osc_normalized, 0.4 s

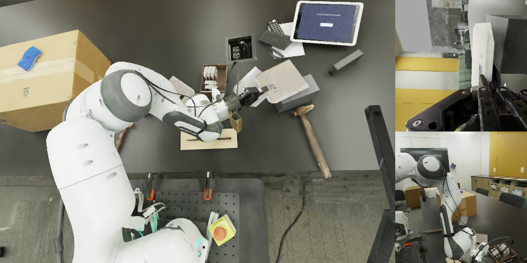R 556 -298 133, 42 -91 -2, -3 1 -100, 6. Camera 147 -203 954, 28 20 -94, 3 -98 -20

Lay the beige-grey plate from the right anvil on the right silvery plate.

[0.125, 0.318, 0.028, 0.043, 0.024, 0.249, 1.00]
